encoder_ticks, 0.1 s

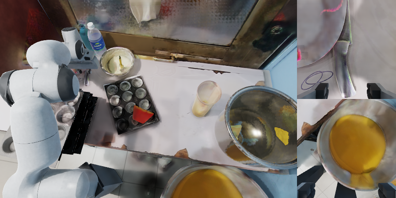R joints 0 -38 1 -159 0 121 45, 330 -216 316, 0 -2 -100, 1 -100 2, 78. L joints 52 48 9 -88 -6 120 57, 330 775 61, -16 -22 -96, 77 -64 2, 49. Camera 274 45 966, 26 33 -91, 79 -62 0
2047,1614,2060,241,2045,3421,2562,78,2638,2595,2145,1050,1982,3410,2695,49

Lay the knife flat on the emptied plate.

2047,1614,2060,241,2045,3421,2562,78,2641,2601,2154,1062,1953,3418,2632,50
